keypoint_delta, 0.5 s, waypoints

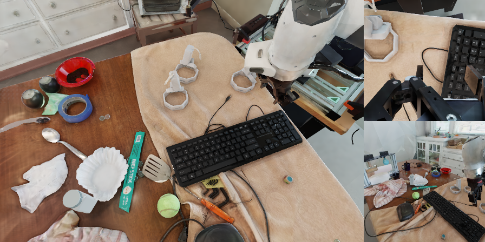R 275 488 357, 23 95 22, 49 8 -87, 59. Camera 638, 1 88 47, 100 -1 0

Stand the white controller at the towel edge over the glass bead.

R471491614521485519515493517
